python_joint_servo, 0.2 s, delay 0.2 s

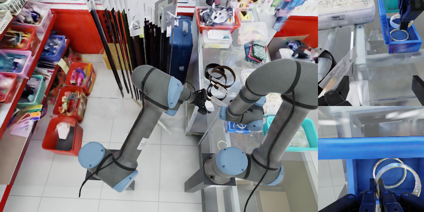R joints -101 -122 -143 -5 90 -7, 331 -501 73, 0 0 -100, -7 -100 0, 5. L joints -121 -150 -101 15 44 51, 423 -321 111, -3 -81 -58, -99 9 -6, 87. Camera -192 6 1241, 47 1 -88, 4 -100 0
right.servo_j([-1.756, -2.133, -2.491, -0.086, 1.576, -0.129])
right.gripper.move(0.005)
left.servo_j([-2.105, -2.615, -1.758, 0.255, 0.767, 0.883])
left.gripper.move(0.087)

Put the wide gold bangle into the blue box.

right.servo_j([-1.757, -2.172, -2.491, -0.050, 1.578, -0.129])
right.gripper.move(0.000)
